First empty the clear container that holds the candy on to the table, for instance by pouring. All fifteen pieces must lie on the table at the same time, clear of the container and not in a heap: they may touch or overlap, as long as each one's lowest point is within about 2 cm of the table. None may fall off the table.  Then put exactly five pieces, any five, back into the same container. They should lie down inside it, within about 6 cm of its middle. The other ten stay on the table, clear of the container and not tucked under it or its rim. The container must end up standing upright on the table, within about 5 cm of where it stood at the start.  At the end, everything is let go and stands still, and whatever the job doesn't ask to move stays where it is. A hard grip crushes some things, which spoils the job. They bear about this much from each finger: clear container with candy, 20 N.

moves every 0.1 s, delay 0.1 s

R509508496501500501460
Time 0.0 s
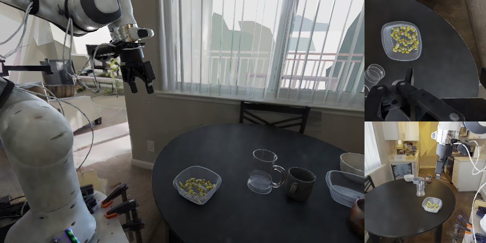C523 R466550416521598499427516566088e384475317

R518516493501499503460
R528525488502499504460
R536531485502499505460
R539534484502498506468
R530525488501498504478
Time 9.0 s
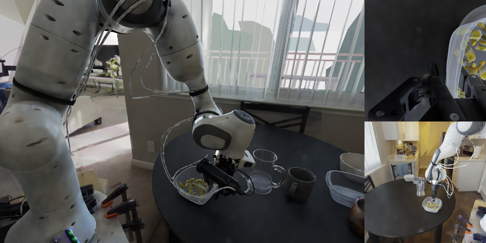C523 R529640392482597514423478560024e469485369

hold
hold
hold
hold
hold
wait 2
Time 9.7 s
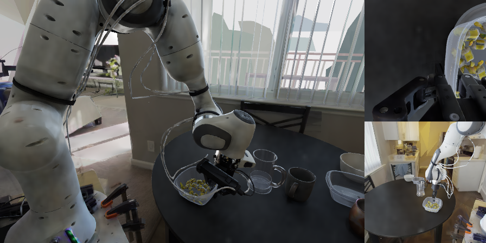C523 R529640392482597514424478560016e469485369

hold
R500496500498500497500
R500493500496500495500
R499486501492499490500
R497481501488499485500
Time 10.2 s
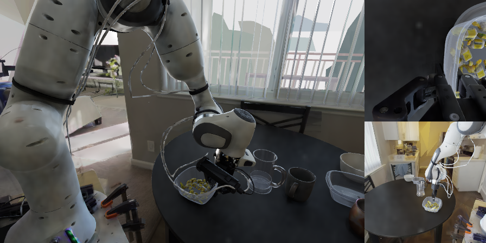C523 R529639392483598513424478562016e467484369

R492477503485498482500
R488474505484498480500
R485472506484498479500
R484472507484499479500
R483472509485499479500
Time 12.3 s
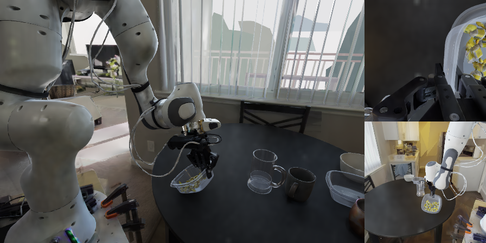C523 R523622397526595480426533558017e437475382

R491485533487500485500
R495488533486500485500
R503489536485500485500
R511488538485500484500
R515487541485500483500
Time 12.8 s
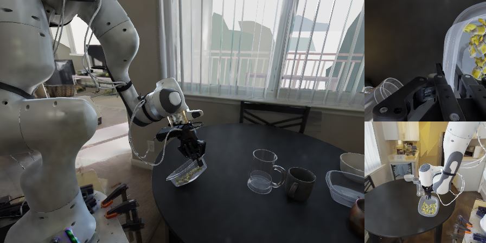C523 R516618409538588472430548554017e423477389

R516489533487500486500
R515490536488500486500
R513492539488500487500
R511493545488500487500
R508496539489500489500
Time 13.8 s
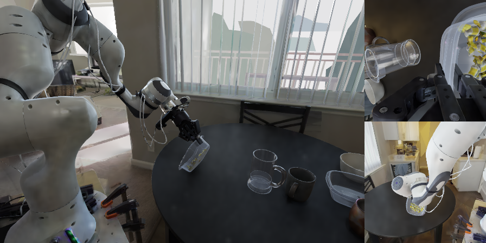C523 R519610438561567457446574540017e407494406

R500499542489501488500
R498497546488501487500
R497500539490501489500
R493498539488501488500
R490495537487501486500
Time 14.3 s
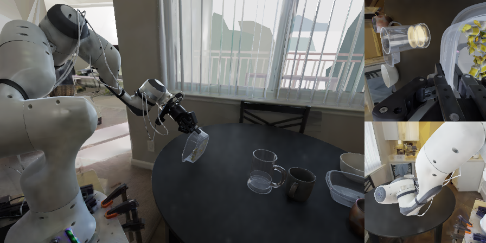C523 R519605452569554452457584533017e403504412

R489493537486501485500
R486493531484500482500
R485495523482500480500
R493500510482501479500
R501504501482501478500
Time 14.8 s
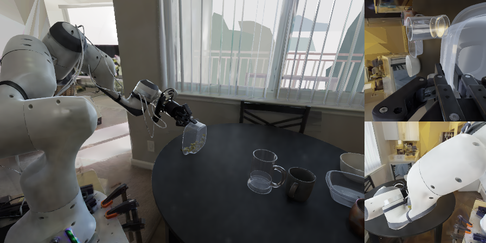C523 R515598463577533446474594520017e398516417

R516507489483501480500
R528508481483501481500
R536509475485501484500
R540510472487501486500
R534512477490502490500
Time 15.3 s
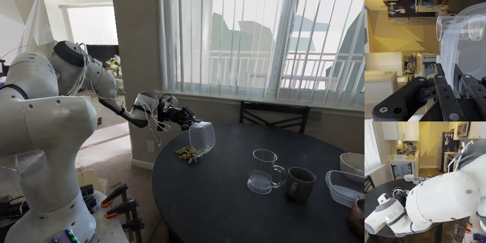C523 R522595458582505443497600504017e397530420

R533513476490501490500
R532515478491501491500
R528516481491500492500
R527517482490500491500
R524517485489500490500
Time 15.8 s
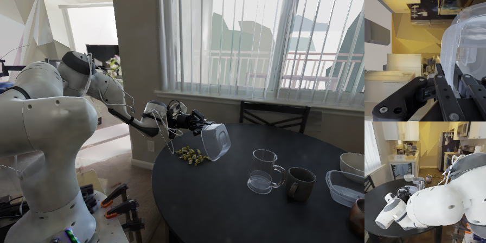C523 R534594449580489442510599495017e401538422

R519517489491499491500
R511504494492500493500e514518503
R505491497492500494500e510504502
R501492499495501496500
R499500497497502499500
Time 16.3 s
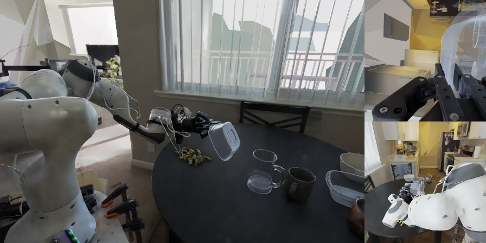C523 R540590447580474445522597486017e403545423

R498509495499503501500
R497514494499503502500
R497515494499503502500
R498516494499503502500
R498515494499503502500
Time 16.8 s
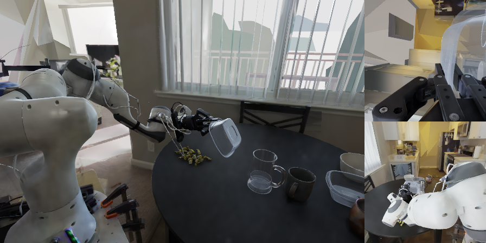C523 R540588447579472446524596485017e403544423

R499513496499502502500
R500508499
R500503500
hold
hold
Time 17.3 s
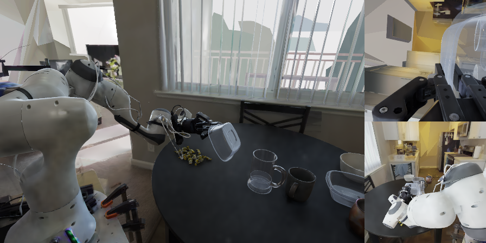C523 R540592446578473444522596484017e405544423

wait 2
R491499491503500505500
R482499483506500509500
R470500475509500513500
R461501470511500515500
R454503465512500516500
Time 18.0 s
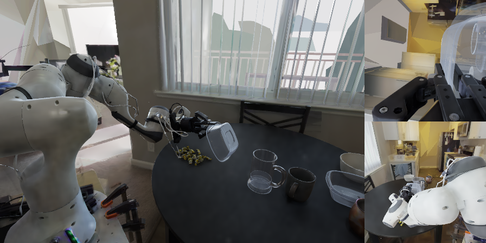C523 R536591443579479443517598487017e402538422

R460505468511500514500
R460508466511500514500e474440476
R460509464512500514500
R458510462512500515500
R464508467511500513500
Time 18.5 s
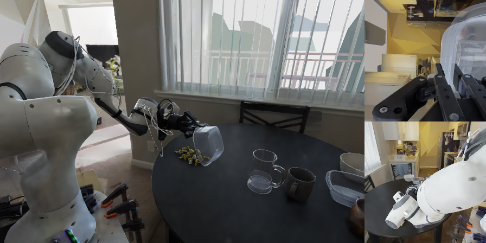C523 R522591435581496442503600496017e392520416

R463509466511500513500
R463510465512501513500
R462510463513501514500
R469508467511501512500
R472514464514501515500
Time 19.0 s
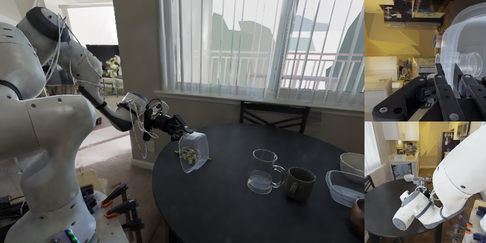C523 R508594426581512443489599505017e389504407

R475521461516502518500
R481520464515502516500
R493526464516503518500e527458472
R504532467517503520500e536463478
R509527474515503517500
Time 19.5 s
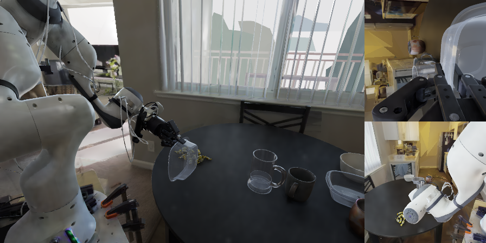C523 R501601417577534446471594517017e392490398

R518525473516503519500
R523523474517503520500
R527520473519502523500
R526520472520502526500
R523521473521502527500
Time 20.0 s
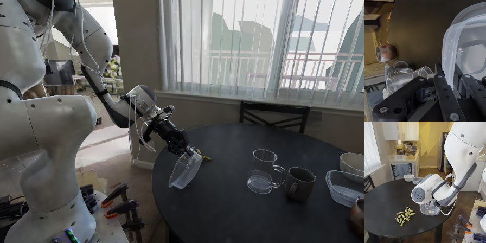C523 R510610410566559453451581533017e406482393

R520520475521502527500
R520519477520501527500
R519520479520501527500
R517523481520501526500
R516524483520501525500
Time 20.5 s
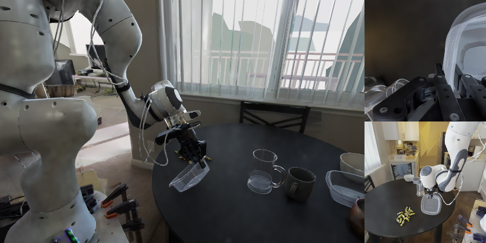C523 R519617401542585469430552548017e429474383

R516524484518501522500
R513519487514501516500
R515522486514501516500
R513528485514501518500
R513535483516501521500
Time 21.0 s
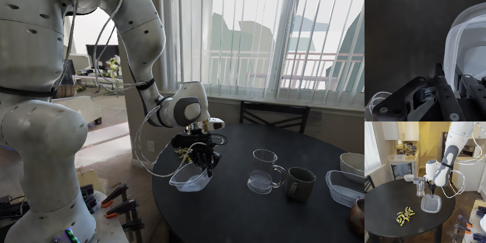C523 R524623399517598488420521556017e446473373

R513540480515501523500
R512545479514501523500
R508545484511502520500
R503544490509502517500
R498538494505502512500
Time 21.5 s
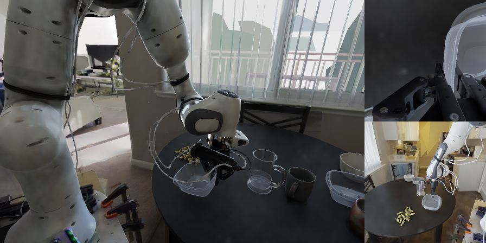C523 R530629394494600507418491556017e460477365

R494532496502502508500
R492527495501503506500
R490524494500503505500
R491523491500503504517
R491522489500504504517
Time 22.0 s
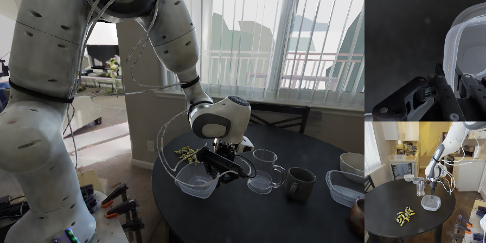C523 R531632396488599510418485555018e465480364

R493521489499503503514
R496516491499502502500
R501496493
R506477495
R508454503
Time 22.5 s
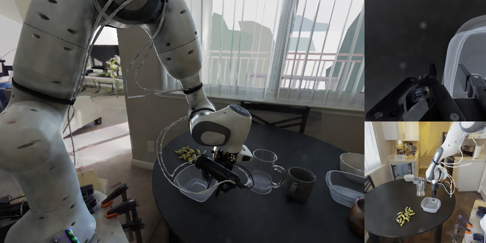C523 R529637393484598510420481557034e467482365

R505435510499500498500
R498441525498499497500
R491454536497500497500
R484470544496500497500
R482484545495500497500
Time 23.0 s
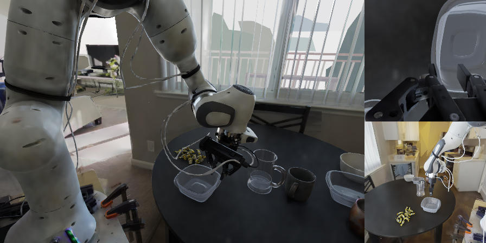C523 R532622400487598511419483557034e460477364

R483491544495500497500
R487492544495501497500
R493493530496501497500
R495494531496501497500e497501506
R495496533496501496500e499502508
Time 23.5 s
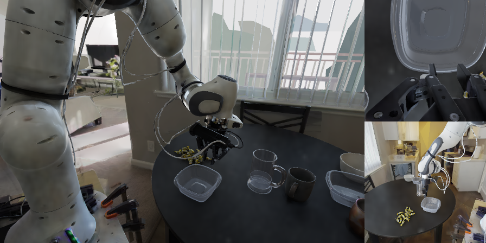C523 R526619417488599509419486557034e456476369

R494496540496501496500
R496497532497501497500
R496497535497501497500
R495497538497501496500
R494497544496501496500
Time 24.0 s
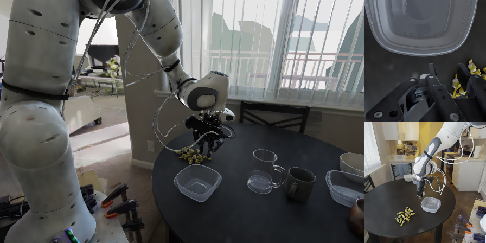C523 R524619429491599507419488557034e456478373

R494497535497501497500
R493497537497501497500
R493497537496501497500
R493496543496501497500
R494496534496501497500
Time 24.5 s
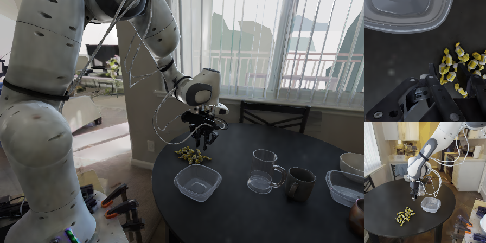C523 R521618443494600505419492558034e455480378

R493497536496501497500
R494497537496501497500
R494496540496501497500
R495497533496500497500
R496497530496500497500
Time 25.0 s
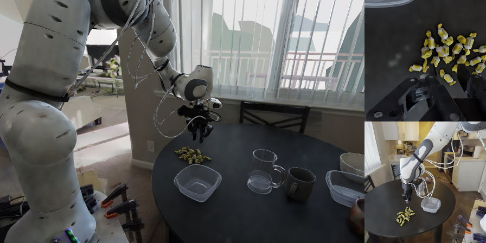C523 R518617458495600504418494558034e455483384

R497498525496501497500
R498497523497501497500
R498497520497501497500
R498497516497501497500
R498497513497501497500
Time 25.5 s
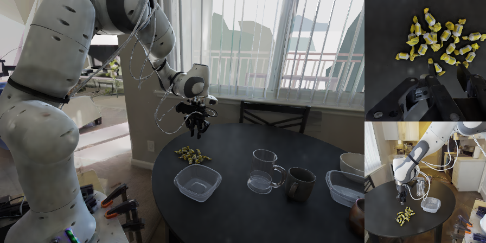C523 R516617467497600503418495557034e455487389

R499497511497501497500
R499496510497501497500
R499496510497501497500
R498496510496501497500
R499497507497501498500
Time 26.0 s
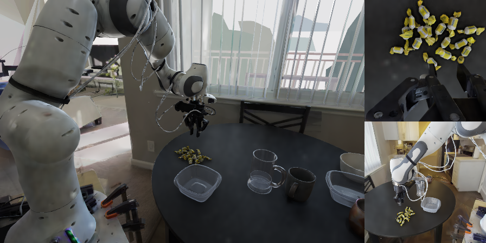C523 R516617471497600503418496557034e455488391

R499497504497501498500
R500497501497501498500
R500497499497501498500
R500496499497501497500
R500496499497501497500
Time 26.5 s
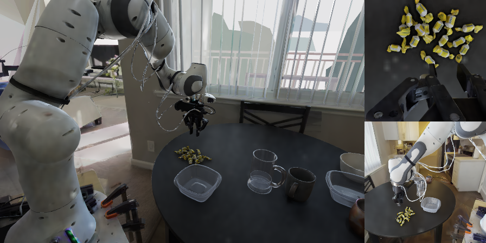C523 R515617473497600502418497557034e455489392

R500497499498501498500
R499497499
R500498499
R501498498
R500498498
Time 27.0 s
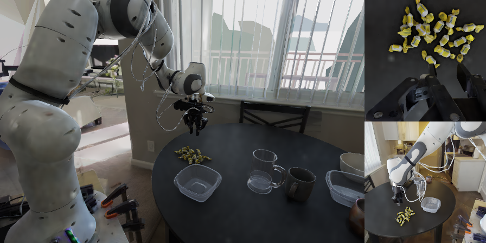C523 R515617473499600500419499558034e454489392

R500498499
R499498499
R499498499
R499498499
R499499499
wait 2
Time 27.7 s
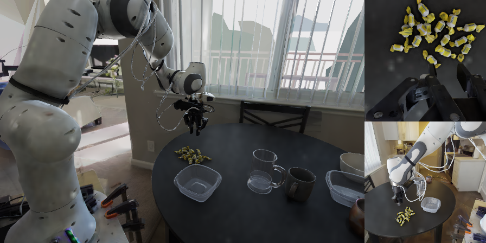C523 R516617473499600500419500558034e454489392

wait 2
R501503497500505500500
R504506495500511500500
R508510492500518500500
R511513492500524500500
R512516492501527500500
R513519495501529500500
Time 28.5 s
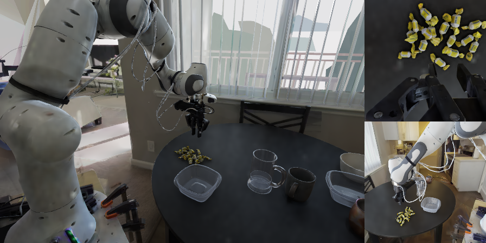C523 R518618469500600498430501571034e454489392

R513521496502529500500
R514523497502529500500
R516523499503529500500
R517523499503530499500
R518522500503530499500
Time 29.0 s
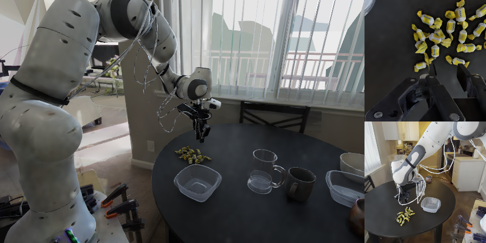C523 R522622464499600497459502591034e455491393

R518522501503530499500
R519522501502530499500
R519523502502529498500
R520523502502529498500
R520524502502529498500
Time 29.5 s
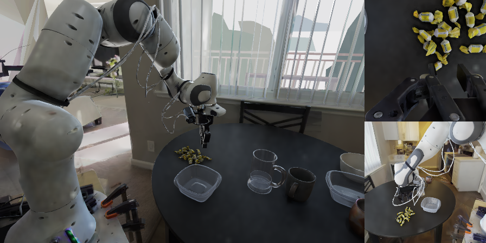C523 R527627460498600497494502600034e457494395

R519523502502528498500
R518521502503525498500
R517519504503521498500
R513516506503515499500
R512514506502513499500
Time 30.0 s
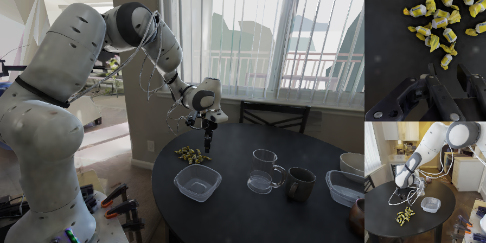C523 R531632457498600498524502597034e458497398

R512514506502513499500
R512515505502514499500
R512516504502514499500
R511515505502512499500
R509513506502508499500
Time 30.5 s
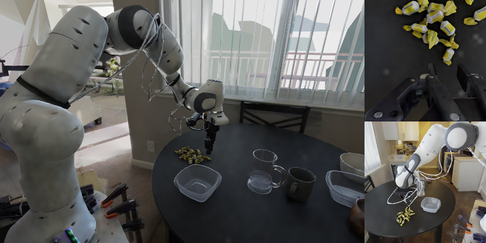C523 R534634456498600498538502592034e458499398

R507511508502505499500
R506510508502503499500
R506509508502502499500
R505509508
R505509507
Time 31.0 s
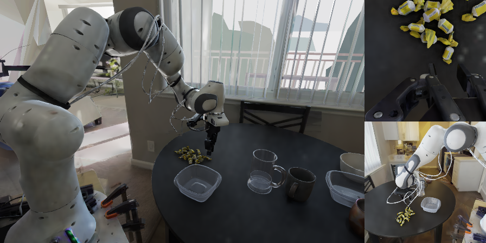C523 R534635456498600499543502590034e459500399

R504507505
R503504503
R502501501
hold
R500498499
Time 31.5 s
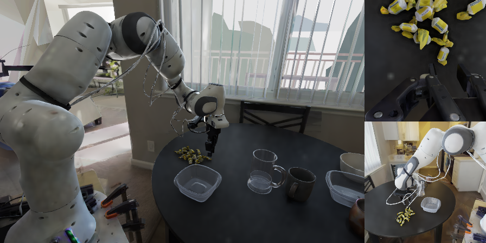C523 R536637458499600500544500590034e459502401

R499498499
R498498499
R498498499
R498498499
R498498499
R498498499
R498498499
R495503501500504500500
R491507503500509500500
R490515504500511500500
R490522504499512499500
R494526502499509499500
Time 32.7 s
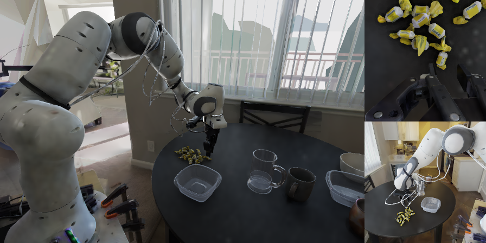C523 R534638459498600501549500587034e459503401

R498526500499506499500
R502522499499504499500
R504516500500503499500
R504511502
R504508503
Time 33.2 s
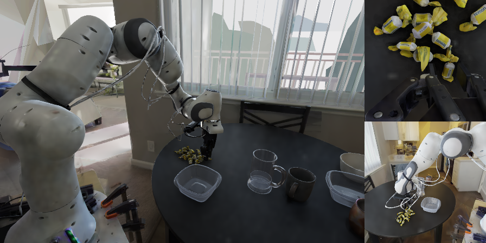C523 R532644459498600500553501585034e459506403

R504507503
R504506503
R504506503
R503506503
R502505503500501499466
R501503502500501500466
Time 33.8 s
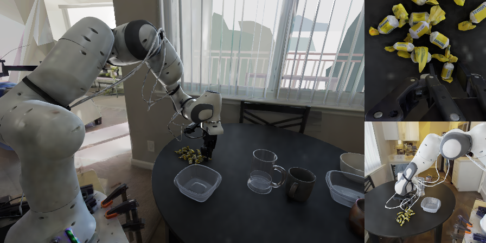C523 R533646459499600500554500584032e459507404

R500501502500500500469
R498502500499500500480
R498502499499500500487
R498502499499500500487
R498494499499499500487
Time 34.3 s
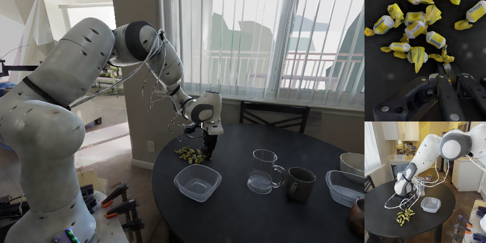C523 R533646460500600500555500584013e459507404

R498487499
R498471497
R497455494
R494443484
R489435474
R486448472
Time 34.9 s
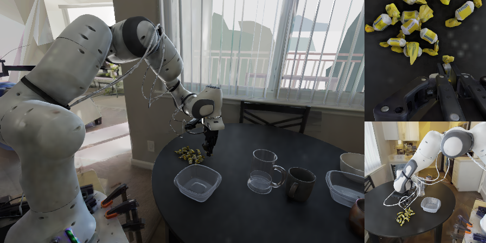C523 R535639461501600501555498584013e458504403

R485463475
R485478480
R487487484498499502490
R490491487
R492490488
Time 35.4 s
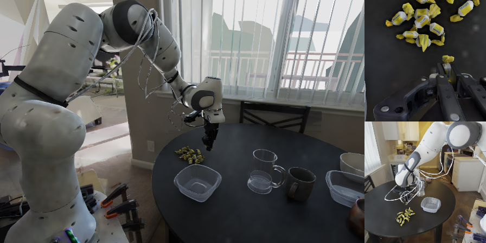C523 R533630457500600502555499583013e455496398

R493489491
R495489494
R497492497
R499497498
hold
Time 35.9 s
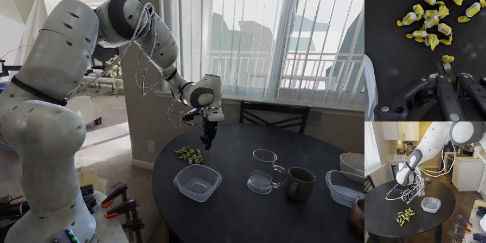C523 R531627455499600500555500584013e454493397

R502503500
R502504501
R503503502
R503503502
R503503502
R503503502
R503503502
R503502502
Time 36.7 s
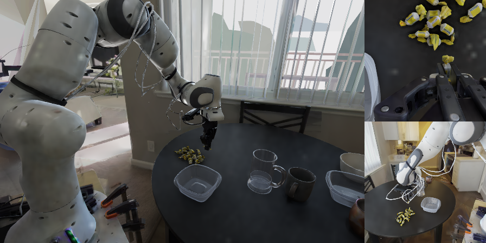C523 R531627454499600500554501584013e454493396

R503502503
R503501503
R503500503
R502500502
hold
